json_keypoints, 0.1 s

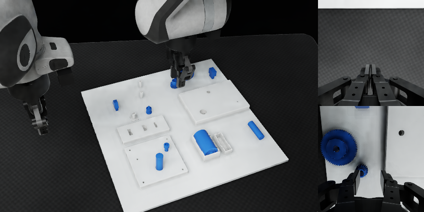R 609 -92 55, 1 1 -100, -95 -31 -1, 32. L 409 208 109, 0 0 -100, -95 -31 0, 1. Camera -119 -2 700, 70 -4 -72, -5 -100 0
{"right": {"points": [607.9, -92.9, 174.7, 633.9, -83.7, 55.0, 584.5, -99.6, 54.3]}, "left": {"points": [408.7, 207.7, 229.4, 398.6, 204.3, 109.4, 418.8, 210.9, 109.4]}}

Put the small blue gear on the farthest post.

{"right": {"points": [621.8, -87.4, 176.7, 645.8, -79.3, 56.6, 596.8, -95.3, 56.8]}, "left": {"points": [408.6, 207.7, 229.4, 399.2, 204.5, 109.4, 418.2, 210.7, 109.4]}}
